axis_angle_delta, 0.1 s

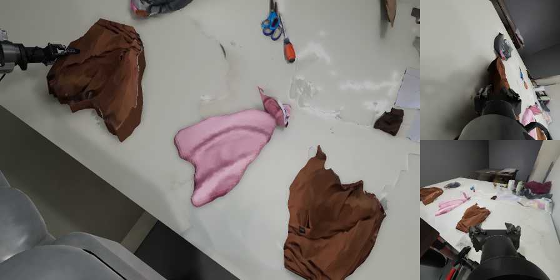R 297 -578 266, 70 39 -60, 48 -87 0, 89. L 468 706 90, 77 -33 -55, 30 -57 76, 35. Camera 148 -59 985, 32 21 -92, 56 -83 0

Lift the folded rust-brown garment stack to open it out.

left position: -0.6 0.7 -1.8; rotation: 0.51 0.82 -0.25 4.2; gripper: 0.0
